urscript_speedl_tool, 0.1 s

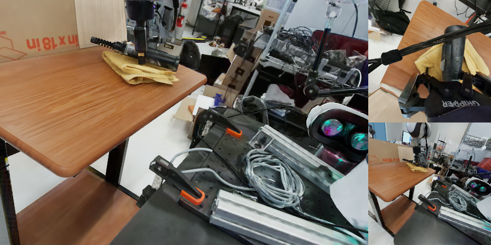R -54 254 716, 25 97 0, 8 -2 -100, 80. Camera 279, 15 52 84, 96 -28 0

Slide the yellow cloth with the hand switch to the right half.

speedl(in_tool([0.018, -0.025, 0.004, -0.02, 0.03, -0.01]), a=5)
rq_move(25)
